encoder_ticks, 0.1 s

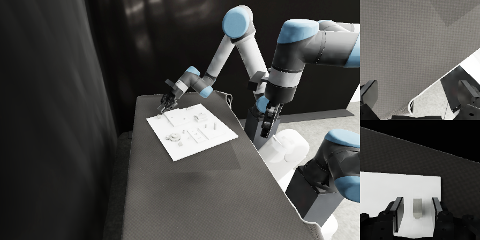R joints -212 -58 126 -192 -52 -42, 628 -307 66, 71 29 -65, 38 -92 0, 31. L joints -204 -118 116 -88 -90 17, 325 253 311, 0 0 -100, -66 -75 0, 85. Camera 672 709 696, -12 -81 -57, -99 15 -1
-367,1385,3484,-139,1460,1567,31,-276,711,3368,1042,1027,2242,85

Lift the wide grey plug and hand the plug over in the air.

-367,1391,3485,-145,1460,1567,32,-276,711,3368,1042,1027,2242,85
